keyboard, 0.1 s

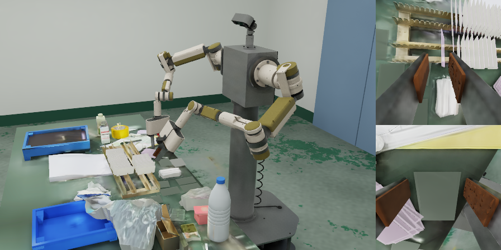R -173 859 2009, 0 100 0, 77 0 63, 72. L -145 739 1590, -56 83 0, -34 -23 91, 25. Camera 880, 0 34 94, 100 0 0

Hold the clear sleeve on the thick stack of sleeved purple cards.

R> f2 s1 x1 L> x1
